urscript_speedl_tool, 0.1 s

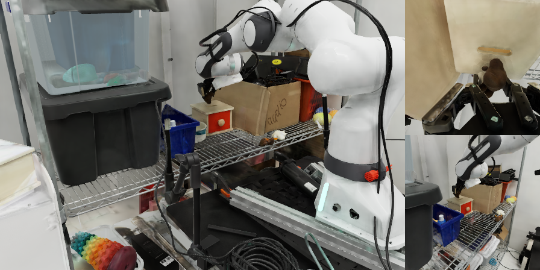R 22 419 1556, -18 85 50, -83 14 -54, 43. Camera 569, 0 37 93, 100 1 0

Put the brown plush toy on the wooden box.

speedl(in_tool([0.002, -0.002, -0.005, 0.00, 0.00, 0.00]), a=5)
rq_move(247)
